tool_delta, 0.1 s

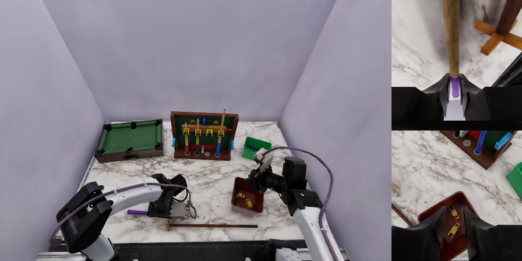R 220 659 357, -59 48 65, 74 1 67, 31. L -180 811 269, -17 99 -4, -4 -4 -100, 14. Camera 840, 1 73 68, 100 -1 0

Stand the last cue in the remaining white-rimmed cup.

R500500500500500500501 L511487463510514493486
